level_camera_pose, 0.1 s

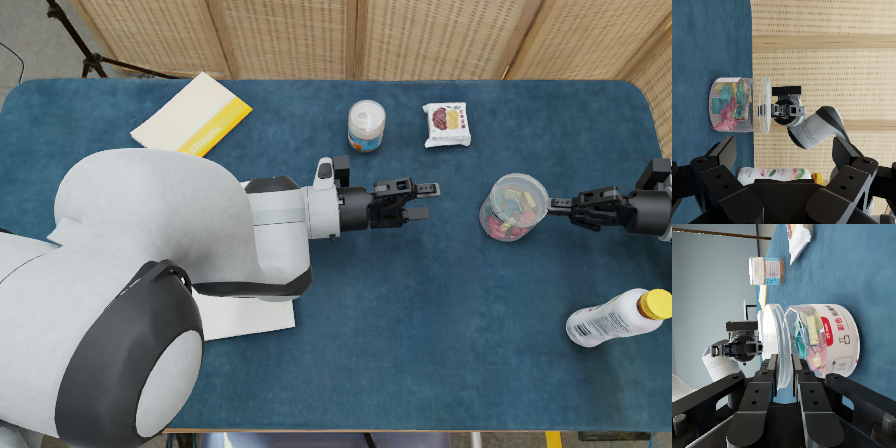R 382 733 324, -95 26 19, 25 97 -6, 11. L 153 705 321, 100 0 9, 0 -100 1, 85. Camera 824, -1 93 37, 100 1 0
R596683331405526519525597494011 L538676330600500509500400501085

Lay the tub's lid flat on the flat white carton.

R590676331404525512525597496000
